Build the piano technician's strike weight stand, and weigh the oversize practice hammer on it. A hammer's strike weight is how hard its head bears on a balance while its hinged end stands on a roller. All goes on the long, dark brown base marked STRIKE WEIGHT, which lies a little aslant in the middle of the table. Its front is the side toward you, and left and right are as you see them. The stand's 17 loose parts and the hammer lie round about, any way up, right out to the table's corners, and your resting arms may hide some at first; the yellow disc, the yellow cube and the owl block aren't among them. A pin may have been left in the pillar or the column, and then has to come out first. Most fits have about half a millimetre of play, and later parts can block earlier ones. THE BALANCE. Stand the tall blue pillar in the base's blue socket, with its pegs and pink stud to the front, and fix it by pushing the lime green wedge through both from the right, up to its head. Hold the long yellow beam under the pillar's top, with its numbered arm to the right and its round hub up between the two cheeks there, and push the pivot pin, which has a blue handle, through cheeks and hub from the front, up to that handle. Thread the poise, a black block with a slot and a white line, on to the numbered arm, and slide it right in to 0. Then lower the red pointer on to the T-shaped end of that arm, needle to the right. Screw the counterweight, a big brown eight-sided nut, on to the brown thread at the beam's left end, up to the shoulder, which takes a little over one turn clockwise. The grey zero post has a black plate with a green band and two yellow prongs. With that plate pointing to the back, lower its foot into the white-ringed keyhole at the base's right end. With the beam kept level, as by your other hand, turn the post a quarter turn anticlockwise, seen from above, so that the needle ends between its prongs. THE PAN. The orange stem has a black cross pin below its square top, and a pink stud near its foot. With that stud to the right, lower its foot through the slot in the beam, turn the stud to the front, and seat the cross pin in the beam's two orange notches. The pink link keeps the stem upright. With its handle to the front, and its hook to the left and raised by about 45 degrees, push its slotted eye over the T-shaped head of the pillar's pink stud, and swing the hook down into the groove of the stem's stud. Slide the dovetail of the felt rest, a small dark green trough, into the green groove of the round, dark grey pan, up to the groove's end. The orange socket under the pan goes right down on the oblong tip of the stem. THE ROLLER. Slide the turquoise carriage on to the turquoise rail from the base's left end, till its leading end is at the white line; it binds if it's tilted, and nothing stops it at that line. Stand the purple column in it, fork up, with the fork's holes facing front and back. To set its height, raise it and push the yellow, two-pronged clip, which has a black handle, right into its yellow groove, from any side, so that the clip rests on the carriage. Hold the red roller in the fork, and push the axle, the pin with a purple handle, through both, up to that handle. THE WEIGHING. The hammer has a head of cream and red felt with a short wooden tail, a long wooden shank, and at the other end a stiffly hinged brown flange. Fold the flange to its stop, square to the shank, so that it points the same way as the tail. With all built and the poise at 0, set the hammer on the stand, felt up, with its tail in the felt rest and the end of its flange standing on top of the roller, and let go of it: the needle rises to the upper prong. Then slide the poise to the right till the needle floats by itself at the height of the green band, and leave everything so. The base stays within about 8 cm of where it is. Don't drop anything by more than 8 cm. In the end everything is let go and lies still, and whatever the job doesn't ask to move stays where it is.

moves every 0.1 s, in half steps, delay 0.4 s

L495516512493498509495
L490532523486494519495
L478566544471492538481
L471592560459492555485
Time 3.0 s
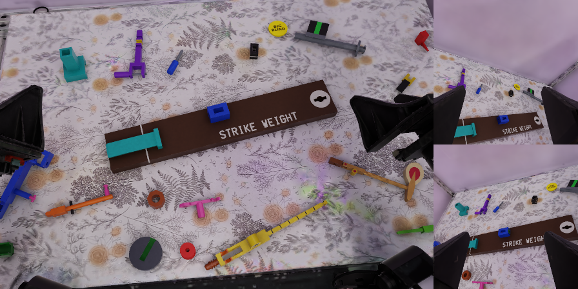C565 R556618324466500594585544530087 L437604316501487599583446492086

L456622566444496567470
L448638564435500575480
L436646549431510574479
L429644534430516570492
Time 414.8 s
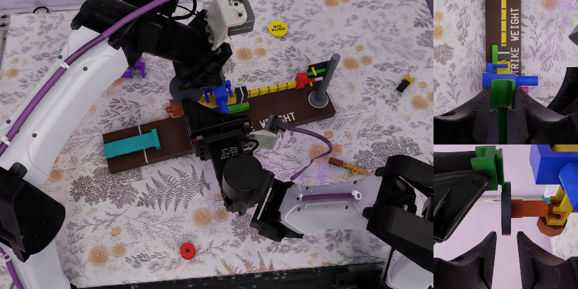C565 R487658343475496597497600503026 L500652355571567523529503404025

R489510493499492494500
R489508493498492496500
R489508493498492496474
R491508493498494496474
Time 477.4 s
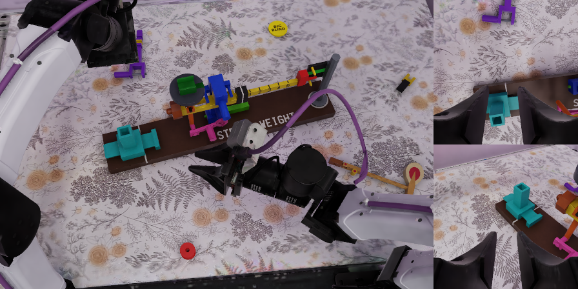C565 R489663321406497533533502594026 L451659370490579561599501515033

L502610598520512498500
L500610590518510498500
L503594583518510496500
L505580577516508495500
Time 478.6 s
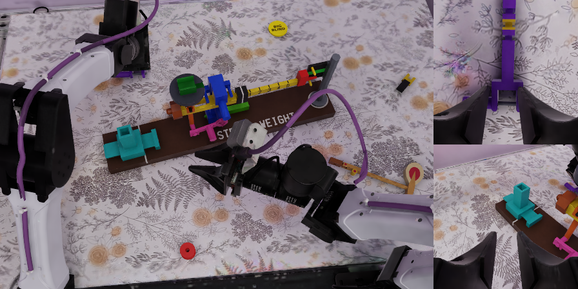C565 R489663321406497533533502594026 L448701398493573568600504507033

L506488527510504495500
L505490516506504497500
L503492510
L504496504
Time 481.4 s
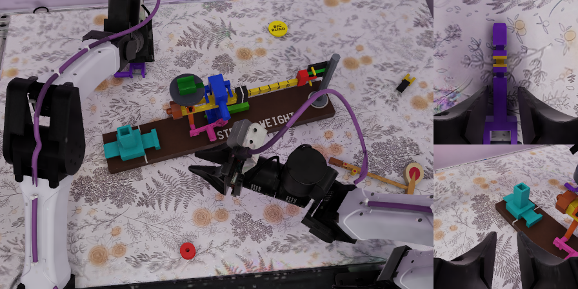C565 R489663321406497533533502594026 L449705408496570572600501505033

L494502497
L494504497
L494502497500498500467
L496502498500498500467
L498502498500500500480
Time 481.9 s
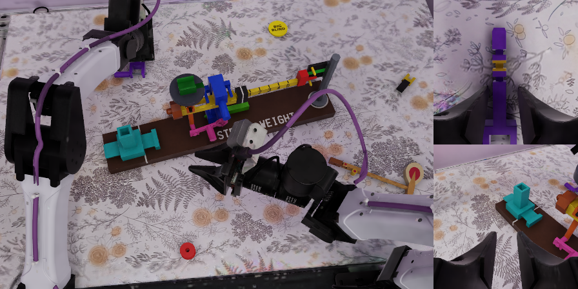C565 R489663321406497533533502594026 L450705409496569572600501505033

L500502498500500500487
L500502498500500500487
L500502498500500500487
hold
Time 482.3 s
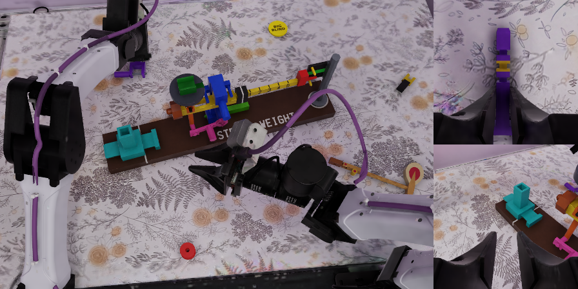C565 R489663321406497533533502594026 L449705409496569572600501505014

L500502498
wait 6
L500502498
hold
L500502498
hold
L500502498
R509484487 L500482496
R518470473498498500500 L500460496
R539456461494502497500 L478444472490492505490
R556460457489504493500 L458428448481484508490
R577490469479514484500 L435424414469472509490
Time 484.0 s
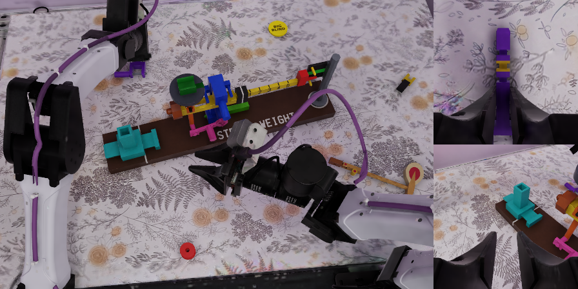C565 R489663321406497533533502594026 L449705409496569572600501505014

R590522482472522477500 L419422395465464509490
R604560501464534473500 L415422390465458507490
R615584518460542470500 L419424391468456503490
R635608544455558468505 L431432390470456501490
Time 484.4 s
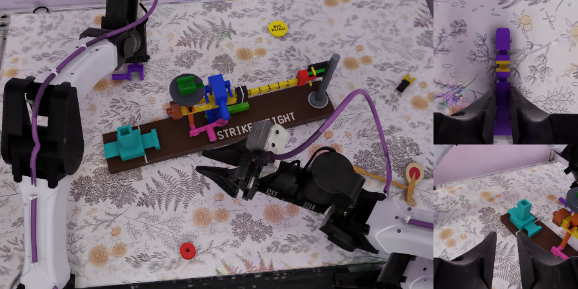C565 R494649315406490532533500595026 L447704405494574567600503506014

R653620567450574470505 L439442388470456499490
R666628583448588471506 L446444387470454497490
R675632587448596473500 L448444385468454495490
R681626590450602478500 L452442383468452493490
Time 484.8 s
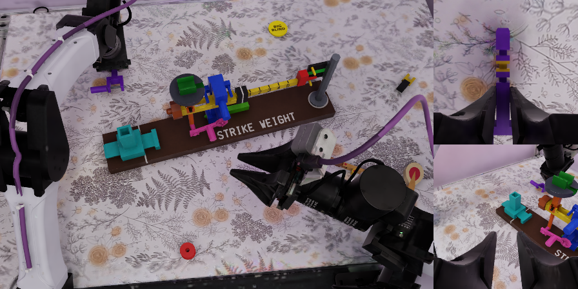C565 R509645313411494545544506589026 L435698390481584551597509522014

R687622588451606482500 L456440380469450491490
R690606583457610486500 L462434378471446487490
R692592577463612489500 L469432375471446485490
R692578577467612491500 L477430370469442481490
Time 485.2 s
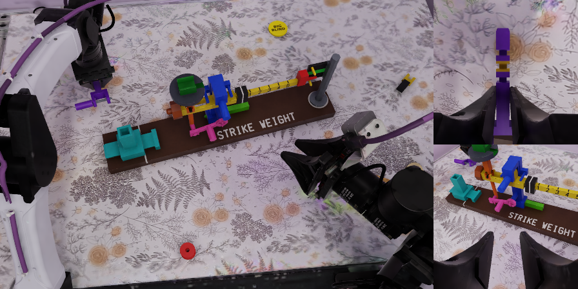C565 R534654324436507577577515562032 L428695375474591532592512538014

R692562577473614492500 L482432362468440477490
R681544588483608492500 L492432359466434473490
R666520605497602494500 L499428353467430469490
R636518618507586493500 L510420356469422463490
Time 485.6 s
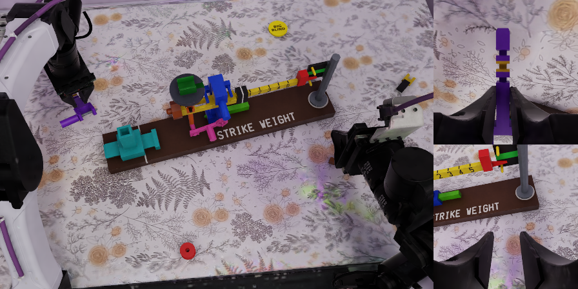C565 R562667336486527595598515510032 L421690360474596512581515557014

R614526622513572493500 L520416357472418457490
R580534621519552494500 L533412368474412454490
R562544622519540494500 L545410379478410450490
R547544608518528496500 L558410405484408448490
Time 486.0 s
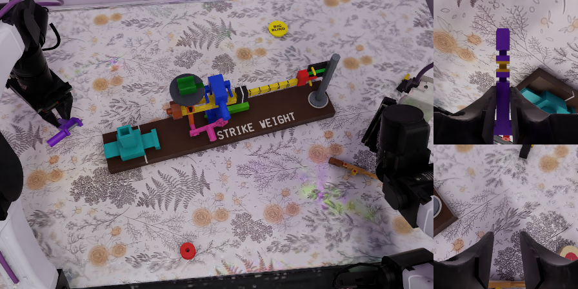C565 R588681347537545582591503458032 L418684343484598493562516577014

R540538598518520496500 L567412423491408447490
R540518574518514498500 L576418460499410446490
R541504558516510497500 L583424489503410444490
R533492537512508499500 L590436526505424444490
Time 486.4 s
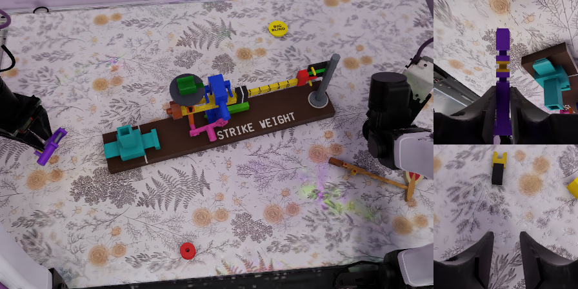C565 R598693363556544570579498438032 L419675327509598483529514595014

R524490526508506499500 L592446552509438447490
R513496517 L586456568510456453490
R509502511 L584464570512468457490
R509504509 L581466565513480461490
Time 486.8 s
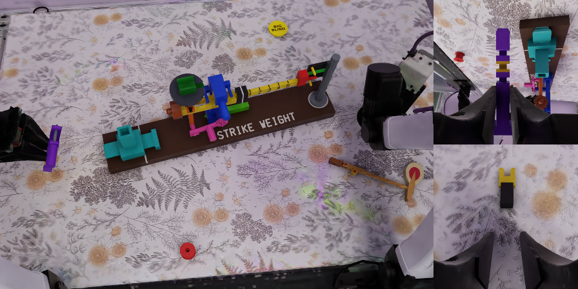C565 R602698372560540569575501434032 L427666321535593494491510599014

R509506507 L577468561515486465490
R510506505 L578470555515494467490
R508504503 L578472553517500469490
R506502501 L571480542514502473490
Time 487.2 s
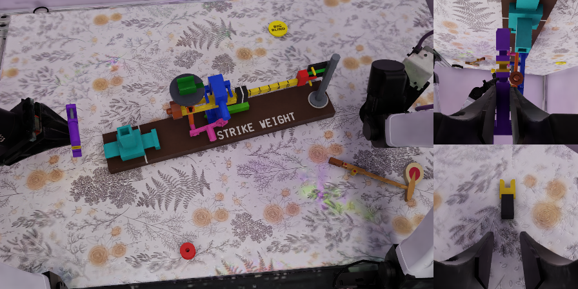C565 R603697374561538570574503433032 L438664329551585507472509596014

L559488535512504475490
L540502524506502480490
L527508516501500484490
L517504510497498486490
